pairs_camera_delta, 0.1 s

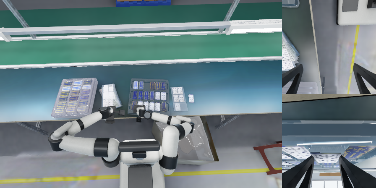R -10 121 1340, 4 -12 99, -100 -4 3, 43. L -226 184 1171, 3 49 87, 2 87 -49, 89. Camera 1264, -1 -48 -87

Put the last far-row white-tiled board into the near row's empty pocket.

R: position x=-1 y=+2 z=+4 rotation rx=+0.0 ry=-0.2 rz=+0.2 grip=-4 | L: position x=+0 y=+0 z=+0
